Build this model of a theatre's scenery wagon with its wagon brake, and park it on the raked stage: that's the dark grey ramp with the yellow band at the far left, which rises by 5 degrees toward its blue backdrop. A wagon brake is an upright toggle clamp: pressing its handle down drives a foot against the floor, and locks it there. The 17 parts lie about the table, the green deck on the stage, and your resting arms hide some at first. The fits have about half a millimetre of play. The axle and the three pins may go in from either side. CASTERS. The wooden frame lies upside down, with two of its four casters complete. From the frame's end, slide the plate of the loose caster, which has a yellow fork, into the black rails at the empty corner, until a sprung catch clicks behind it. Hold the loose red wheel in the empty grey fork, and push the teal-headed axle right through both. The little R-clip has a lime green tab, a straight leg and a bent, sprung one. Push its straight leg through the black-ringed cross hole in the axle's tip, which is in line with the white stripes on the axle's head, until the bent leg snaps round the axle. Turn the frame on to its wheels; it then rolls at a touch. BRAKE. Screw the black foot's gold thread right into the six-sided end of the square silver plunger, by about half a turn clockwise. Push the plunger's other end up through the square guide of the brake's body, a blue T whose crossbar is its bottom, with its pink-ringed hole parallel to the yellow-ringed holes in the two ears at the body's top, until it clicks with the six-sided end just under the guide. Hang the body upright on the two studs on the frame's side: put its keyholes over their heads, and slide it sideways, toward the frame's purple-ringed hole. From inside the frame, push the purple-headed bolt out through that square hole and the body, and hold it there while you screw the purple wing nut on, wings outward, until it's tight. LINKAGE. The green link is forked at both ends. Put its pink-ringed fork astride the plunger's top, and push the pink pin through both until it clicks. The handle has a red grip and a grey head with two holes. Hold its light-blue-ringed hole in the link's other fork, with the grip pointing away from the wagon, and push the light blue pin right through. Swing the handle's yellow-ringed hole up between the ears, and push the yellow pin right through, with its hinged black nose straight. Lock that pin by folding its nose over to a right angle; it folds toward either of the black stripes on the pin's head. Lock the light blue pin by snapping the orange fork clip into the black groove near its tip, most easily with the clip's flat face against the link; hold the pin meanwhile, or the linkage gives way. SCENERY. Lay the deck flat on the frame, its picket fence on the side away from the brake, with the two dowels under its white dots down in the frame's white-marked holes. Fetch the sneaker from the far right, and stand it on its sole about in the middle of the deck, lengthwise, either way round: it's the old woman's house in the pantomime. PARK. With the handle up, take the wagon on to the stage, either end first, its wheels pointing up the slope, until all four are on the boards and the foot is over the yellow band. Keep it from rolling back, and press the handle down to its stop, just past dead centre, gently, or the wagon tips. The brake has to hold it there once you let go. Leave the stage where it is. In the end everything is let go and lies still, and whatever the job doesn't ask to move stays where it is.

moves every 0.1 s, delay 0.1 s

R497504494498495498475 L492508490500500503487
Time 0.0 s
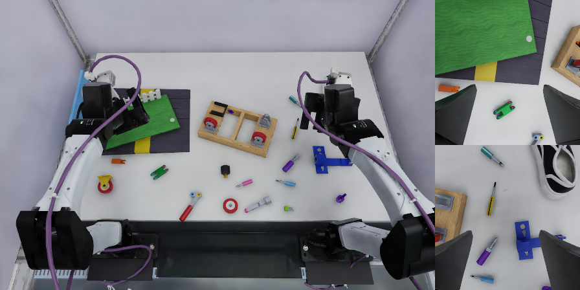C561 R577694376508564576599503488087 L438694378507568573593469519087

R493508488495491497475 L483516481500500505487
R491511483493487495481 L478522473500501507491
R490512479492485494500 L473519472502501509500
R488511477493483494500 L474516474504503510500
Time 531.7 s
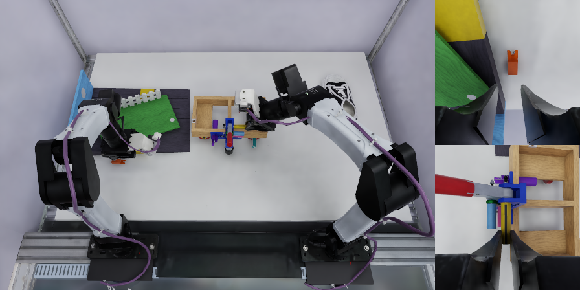C561 R523696373423563510501485599011 L421725365504600502495502400031

L498501497
hold
hold
hold
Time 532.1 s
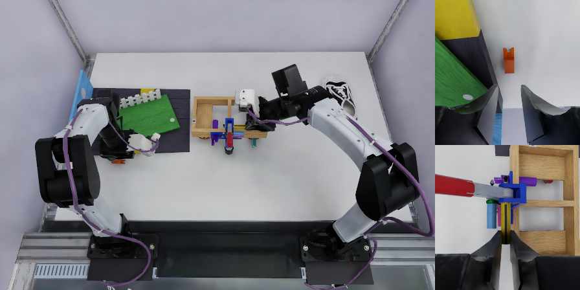C561 R523696373423563510501485599011 L420726364503600500495500400031

hold
L499503501501499500494
L498505501501499500494
L497509501501499500495
L496512501501498501500
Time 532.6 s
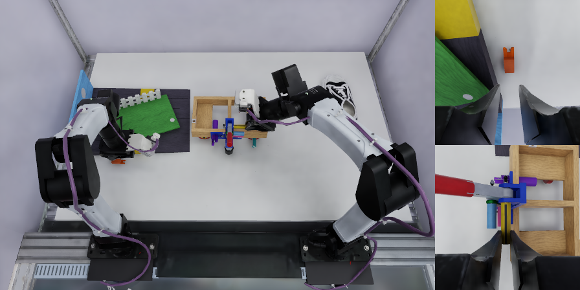C561 R523696373423563510501485599011 L419726364503600499496500400025

L497517502
L498521500
L499519499
L499518498
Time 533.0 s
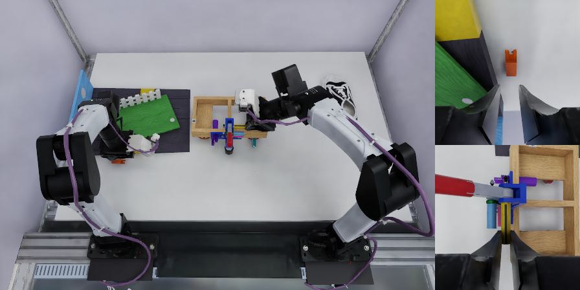C561 R523696373423563510501485599011 L419729364503600499496499400025

L499516500
L499516499
L499517498
L500516498
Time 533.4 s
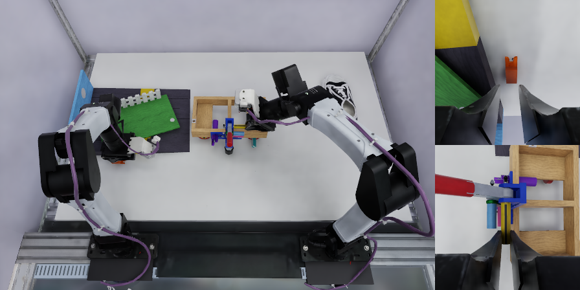C561 R523696373423563510501485599011 L418732365503600500496500400025

L500516498
L500515498
L500512498
L500509498
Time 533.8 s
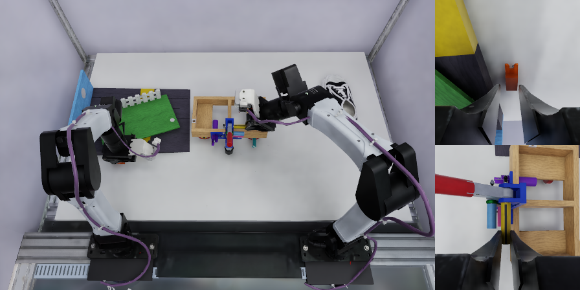C561 R523696373423563510501485599011 L418735365502600500497500400025

L500507498
L500506497
L500506496
L500503498
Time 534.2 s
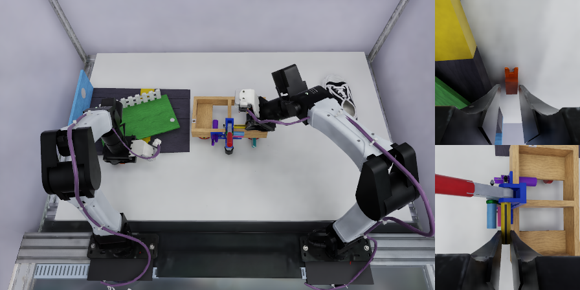C561 R523696373423563510501485599011 L418736365502600500497500400025

hold
hold
hold
hold
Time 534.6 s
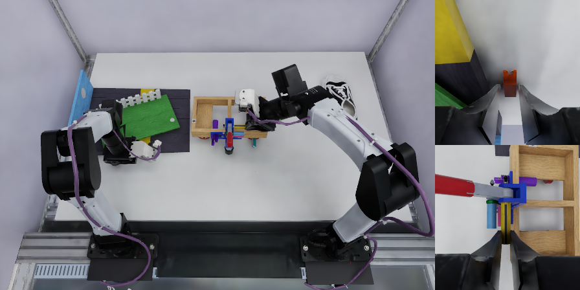C561 R523696373423563510501485599011 L418737364502600500497501400025

hold
L500500499500499500482
L500500500500499500482
L500500499500499500489
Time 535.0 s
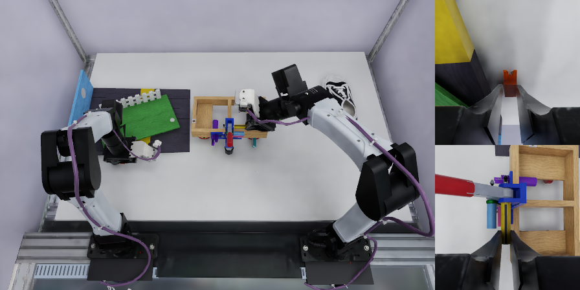C561 R523696373423563510501485599011 L418737364502600500497501400017

L500500500500500500494
L500500500500500500494
L500500500500500500494
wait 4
L500485500
L500471499
L507463498503495496490
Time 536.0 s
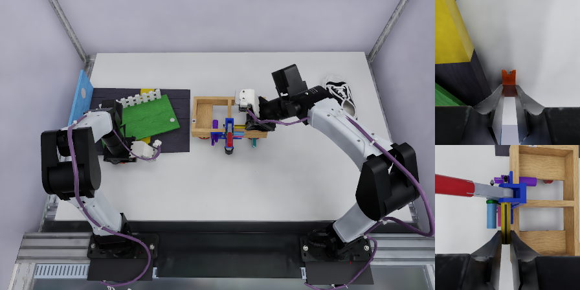C561 R523696373423563510501485599011 L418737364502600500497500400014

L514456499507490493490
L522462497510485488490
L529471494510482484490
L534479494510480482490
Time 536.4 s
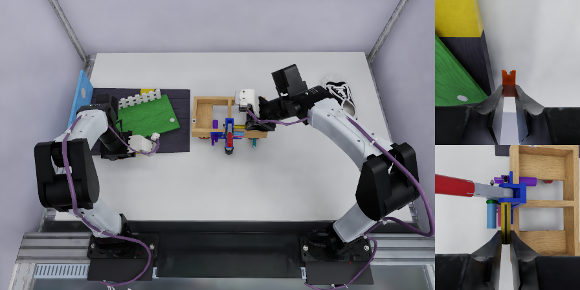C561 R523696373423563510501485599011 L420727364505600507506507400014

L537485491510480480490
L539487492510480479490
L541485496512480478490
L541484500512481477490
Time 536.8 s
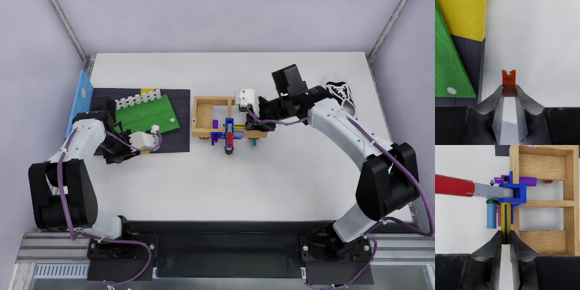C561 R523696373423563510501485599011 L427723360516597517528512405014

L542484502511481475490
L542484503510483473490
L543484503509484472490
L544483504508486471490
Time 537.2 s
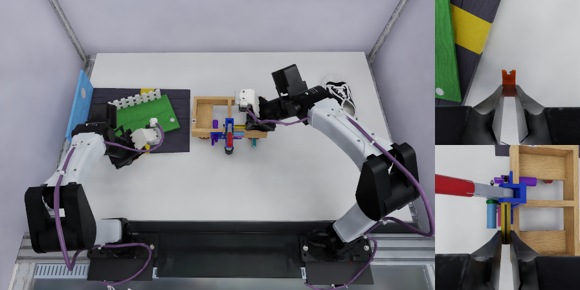C561 R523696373423563510501485599011 L435720358528591530548514413014

L545481504508487470490
L545480505507488469490
L545480504506489469490
L546479505504491468490
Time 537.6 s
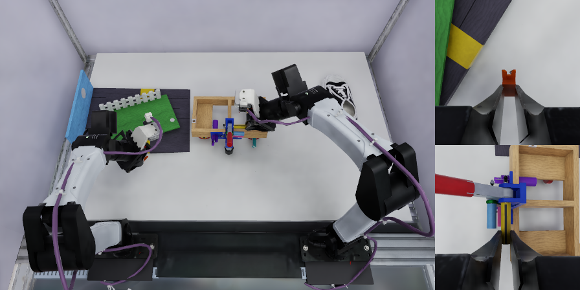C561 R523696373423563510501485599011 L444717356542581540564505423014

L547478505503493467490
L547478505502495467490
L547477505502497466490
L547476505501499466490
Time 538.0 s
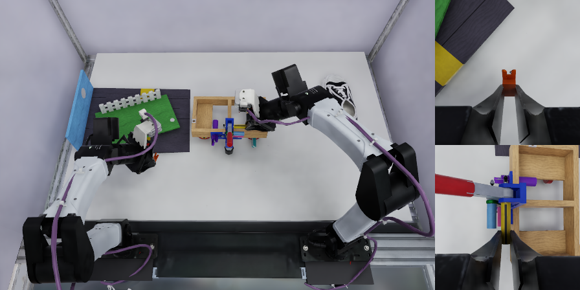C561 R523696373423563510501485599011 L453716356557569545571486431014

L547474505500501466490
L547473505499503467490
L547473505498505467490
L547475504496507468490
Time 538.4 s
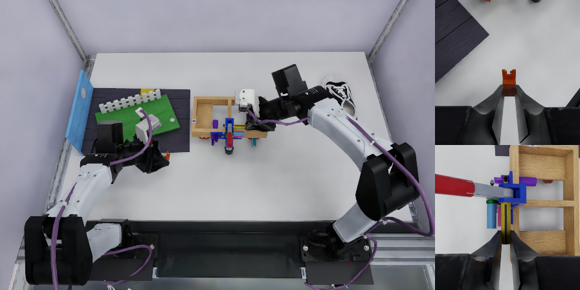C561 R523696373423563510501485599011 L464714356571554545568464436014

L546476503495509469490
L545475503494511470490
L545473503495512470490
L544473503494514472490
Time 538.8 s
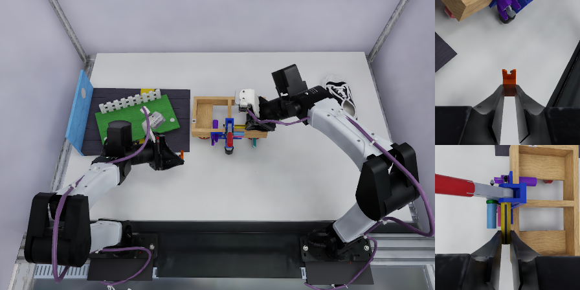C561 R523696373423563510501485599011 L475713357584538538554440441014

L544473501494516473490
L543471501494518475490
L543471501494519477490
L542469502494520478490
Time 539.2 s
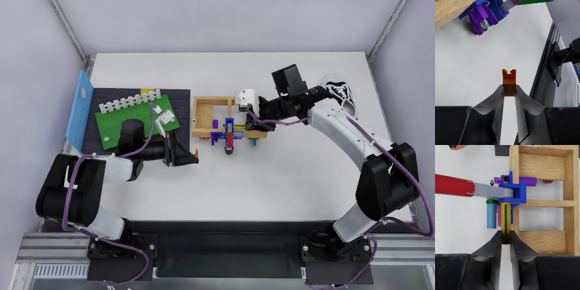C561 R523696373423563510501485599011 L488715357595522523531418451014

L540467505496520480490
L529468504501516483490
L524470502504513487490
L521473500506511489490
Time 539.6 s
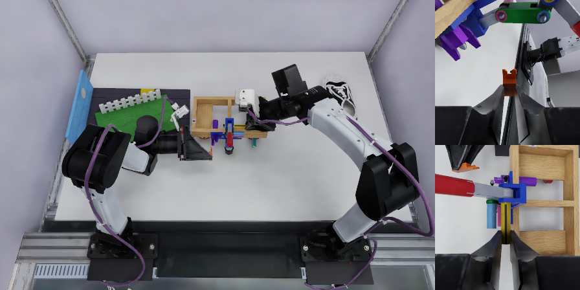C561 R523696373423563510501485599011 L496712359599511510514410459014

L521477501506510491490
L516482501506508494490
L513484501506506495490
L512484502508504496490
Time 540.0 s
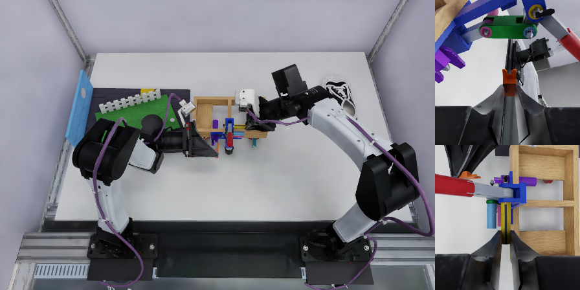C561 R523696373423563510501485599011 L501710360600505505506409460014

L513485503508504497490
L513488503508504497490
L511488506507503498490
L509489508506502498490
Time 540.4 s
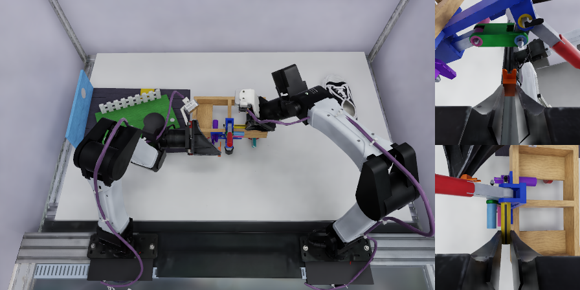C561 R523696373423563510501485599011 L503707360600503503504409458014

L508490507505502498490
L507492505505502498490
L506494503504502499490
L505494502504502499490
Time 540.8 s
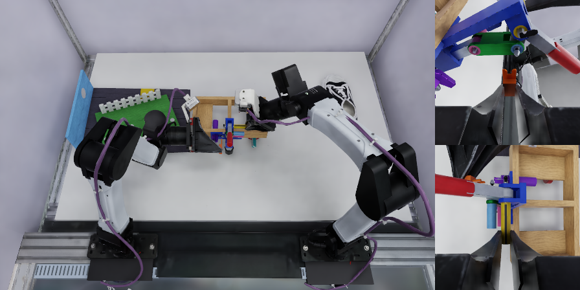C561 R523696373423563510501485599011 L504706362600503502503410457014

L505494502505501499490
L506493502505502498490
L505493502505501498490
L504495502504501499490
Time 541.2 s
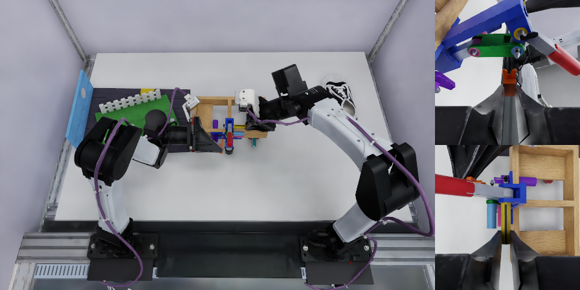C561 R523696373423563510501485599011 L505705362600502501503410456014

L501497501503500499490
L500499500
hold
hold
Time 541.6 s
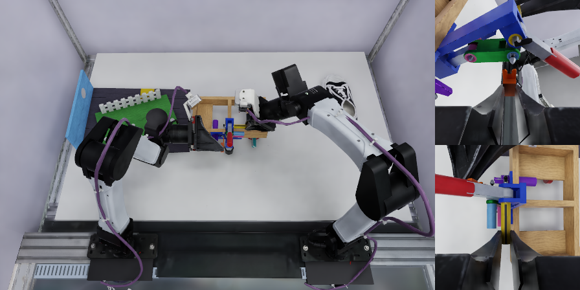C561 R523696373423563510501485599011 L505705362600502501502411455014

hold
hold
hold
hold
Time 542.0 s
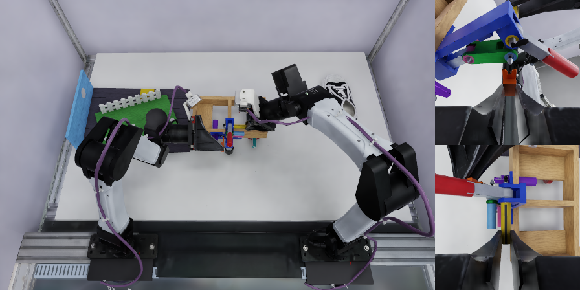C561 R523696373423563510501485599011 L505704362600501501502412453014

hold
L500501501
L500500502499501501490
L501499503
L501498504499502502490
L502498505
L502498504498502502490
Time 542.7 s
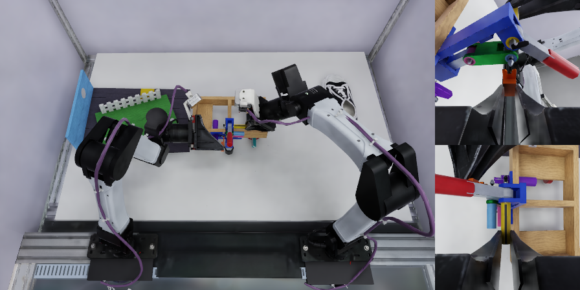C561 R523696373423563510501485599011 L506704363600502501502412453014

L503498502
L503498501
L503497500
L502497500
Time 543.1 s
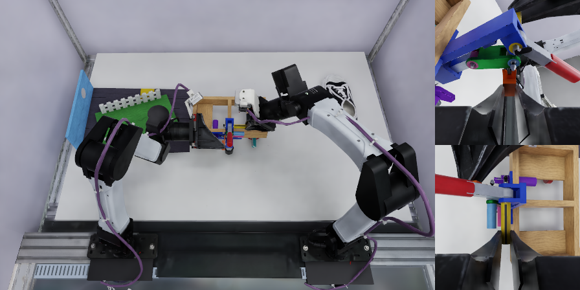C561 R523696373423563510501485599011 L506704364600503501503411454014

L501497501
L501497502
L501496503
L501496503
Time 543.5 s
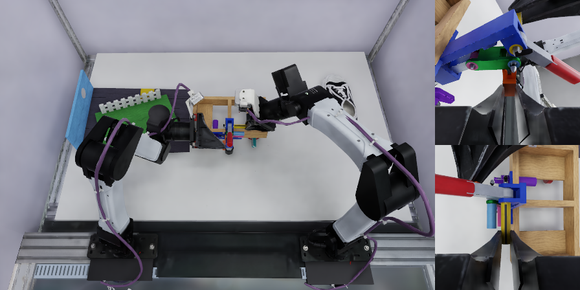C561 R523696373423563510501485599011 L507704364600503500503411454014

L500497502
L499498501
L499498501
L499498501
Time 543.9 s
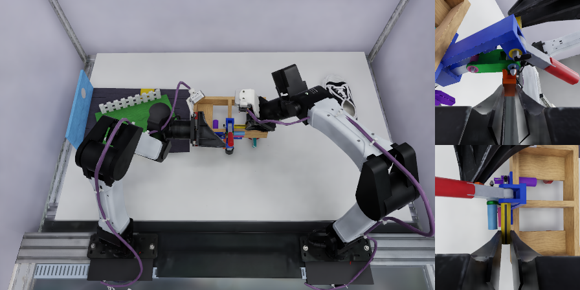C561 R523696373423563510501485599011 L507704365600503500503411455014

L499498501
L499498501
L499498501
L499498501
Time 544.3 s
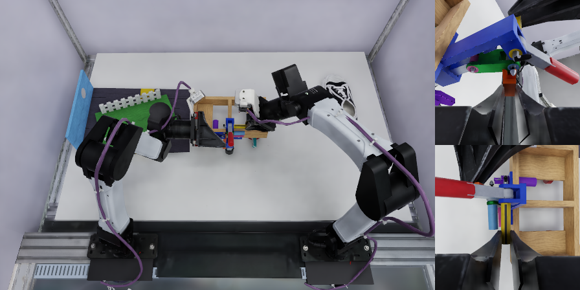C561 R523696373423563510501485599011 L507704365600503499503411455014

L500498500
L500498500
L500498500
L500498500
L500498500
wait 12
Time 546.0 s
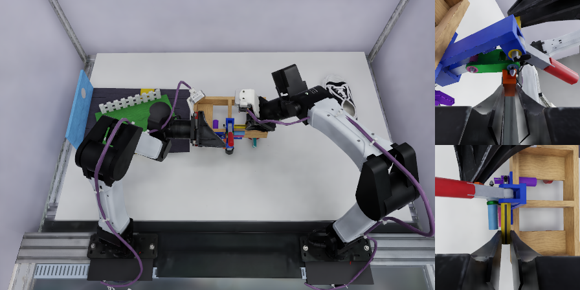C561 R523696373423563511501485599011 L507704365600503499503411455014

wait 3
R501501499 L500500500501499499490
R502501499500501499490 L500499500501497499490
R502501499 L501499500502495498490
L501499500501494498490
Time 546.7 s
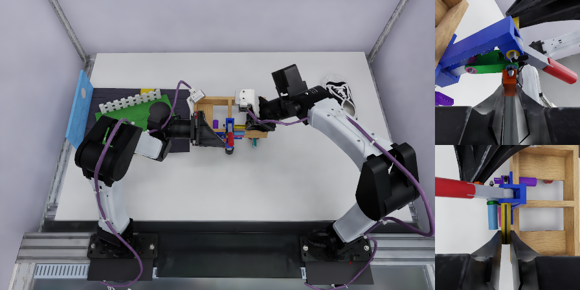C561 R523696373423563511501485599011 L507703365600503499502411454014

R502502498 L500498501501494498490
R502503496498500499490 L499500501499494499490
R502505494 L499500502499495499490
R502506492497500499490 L499499504499495499490
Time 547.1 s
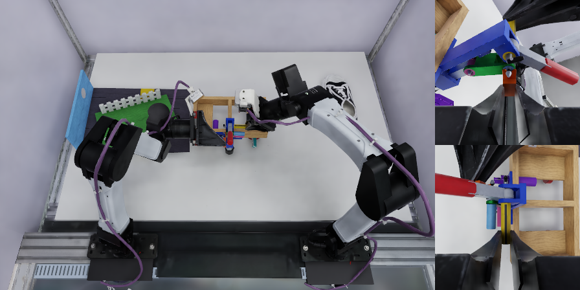C561 R523696373423563511501484599011 L507702365600502502502413451014

R502506491496499498490 L500499504499495499490
R503507491496500498490 L500498505499495499490
R503507491495500498490 L500498505499494499490
R503508490495500498490 L499497506500494499490
R503507491496500498490 L500498506499495499490
R503506492496500499490 L500498505499495499490
R503505494497500499490 L500498505498496499490
R503504495 L500498505498496499490
R503503497499500499490 L500499503498497499490
R502501499500501499490 L501500501
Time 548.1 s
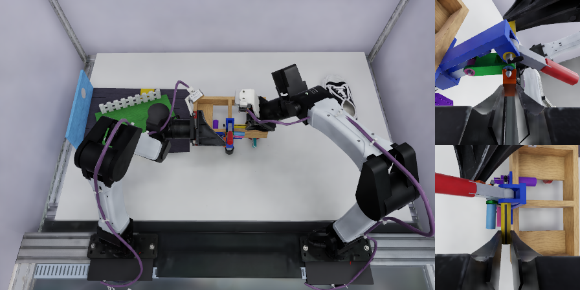C561 R523696373423563511501484599011 L507702365600502502502412453014

R502501499 L501500500499499500490
R502501498
R502501499
R502501498
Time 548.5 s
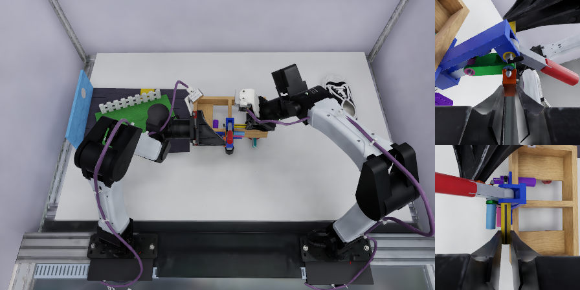C561 R523695373423563511501484599011 L507702365600501503503412453014

R502501498
R502501499
R503501499
R503501499
R502501498
R501501498
R501501498
R502502499
R501502499
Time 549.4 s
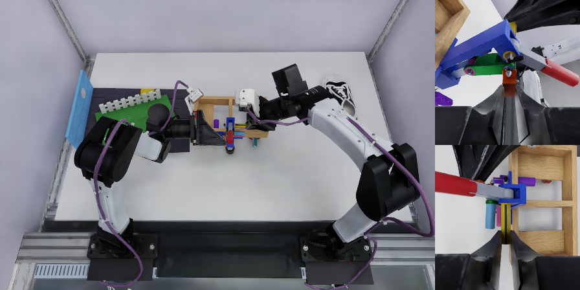C561 R523695373424564512502483599011 L507702366600501504503412453014

R500502498
R500502498
R500502498
R501502499
R501502499
R501502499
R500501498
R500501498
R500501498
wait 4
R500503496498499500490 L499499502501501500490
R500506492496499500490 L499498505502502501490
R500507489495498499490 L499496507503503502490
R500509486493498499490 L499495510504503502490
R499510486493498499490 L499494512505502502490
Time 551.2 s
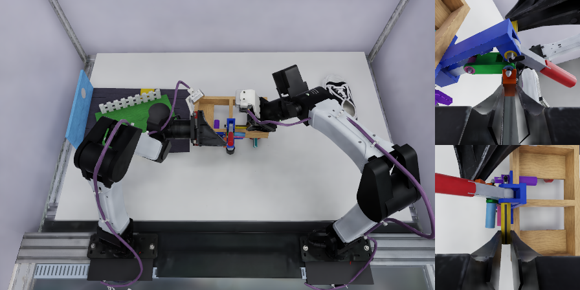C561 R524696372424564512502484599011 L507702365600503502503411455014

R499510487493497499490 L499494512506500500490
R499510486493497499490 L499493513506499500490
R498510486493497499490 L499494512506498499490
R498510487493497499490 L499494512506498499490
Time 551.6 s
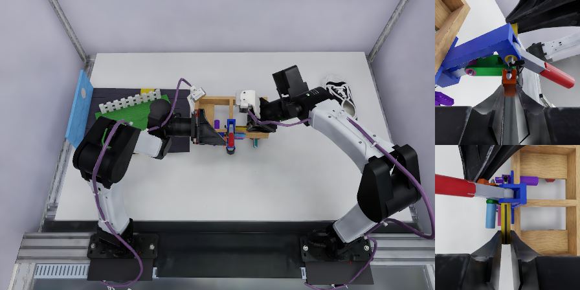C561 R524696372424564511502485599011 L507702366600504500504411454014

R498510487493497499490 L499494512506498499490
R498508489494498499490 L499494511505499499490
R498507492495498500490 L499494510505500499490
R498506494496498500490 L499495509504500499490
R498504496497499500490 L499496508503500499490
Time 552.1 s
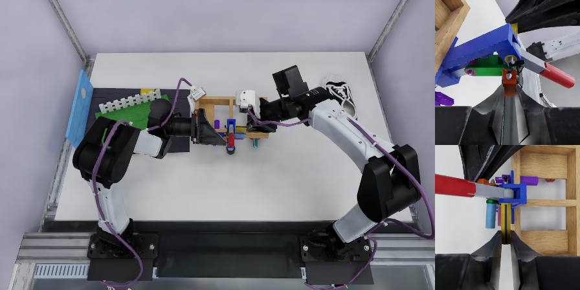C561 R524696372424564511502485599011 L507702366600504499503411454014

R498503498498499500490 L499496506503501499490
R498501500500499500490 L499497505503502500490
R498500502500500501490 L499498504502502500490
R499500503501500500490 L499498504
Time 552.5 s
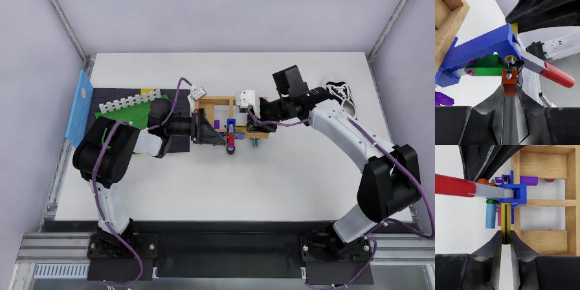C561 R524696372424564511502485599011 L507702366600505498503411454014

R499500502 L499499503
R499500501 L500499503
R499500501 L499499503
R499500502 L499499503
R499500501 L500499503
L500499503
L500499502
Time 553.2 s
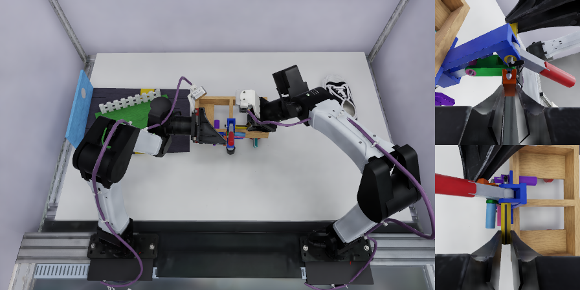C561 R524696372424564512502484599011 L507702366600505498503411454014

hold
hold
hold
hold
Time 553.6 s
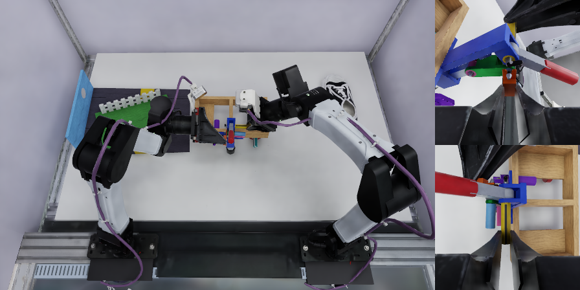C561 R524696373424564512502484599011 L507701366600505498503412453014

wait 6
L500500501
L500499500
L500499500501500500515
L500499500501500500515
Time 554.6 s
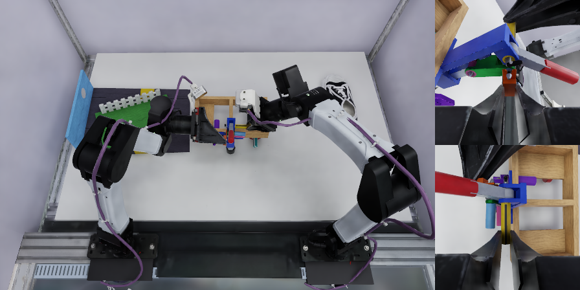C561 R524696373424564512502484599011 L507701366600505497503412453014

R499500500500500500514 L500499500501500500514
R499499502501500500511 L500503496
R499499503502500500510 L500505494497501501500
R498497505 L500505494497501501500
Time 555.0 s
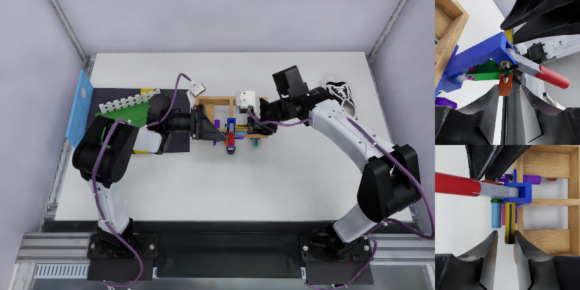C561 R524696371425565510502486599022 L507700368600503499502414450028

R498497505 L500505494497501501500
R498497505 L500505494497501501500
R498497505 L493505495497501501500
R498497504 L485504496
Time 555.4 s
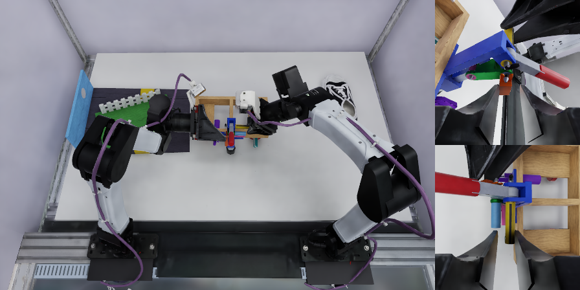C561 R524696371425565511502486599022 L507700368600504499502413450028

R498497504 L472502498
R499497504 L461499499
R504493503 L456498503501497504494
R510488502 L457498505503494508494
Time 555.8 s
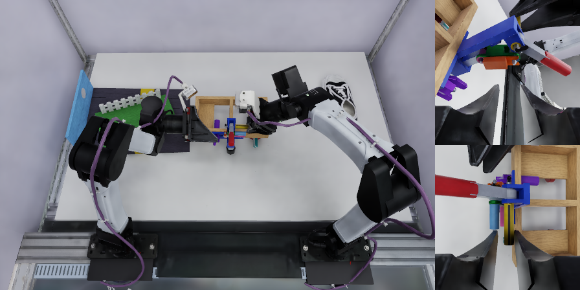C561 R524696372425565511502485599022 L497702369600505502505412453027

R517479505 L461500507503490513495
R523469508500501501500 L463506510502487516500
R519469512497510501514 L464512515500484518500
R510477511493516500514 L463515519500482520500
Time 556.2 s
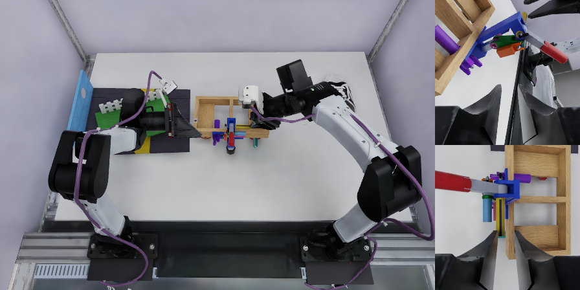C561 R527690375425564514503481598024 L487700372598514514519416449023

R500490507489522500511 L462515520500480520500
R496495509488527499500 L462512521502480520500
R493496512489530499500 L461509522503480520500
R492494517490532499500 L461506524504480520500
